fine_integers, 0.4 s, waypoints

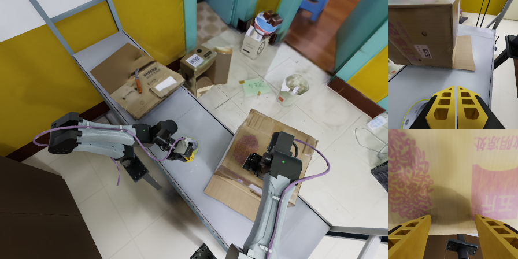R 354 -142 222, 19 6 -98, 28 -96 0, 70. L 213 86 129, 34 -79 -51, -91 -41 1, 0. Camera 63 -106 914, 29 33 -90, 75 -66 0
35412,-14159,22214,-30631,-4323,-3143,6989,21254,8553,12924,19662,-12693,11059,0

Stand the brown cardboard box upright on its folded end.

33650,-14764,20421,-31002,-4424,-1520,7046,21245,8548,12892,19635,-12708,11022,0
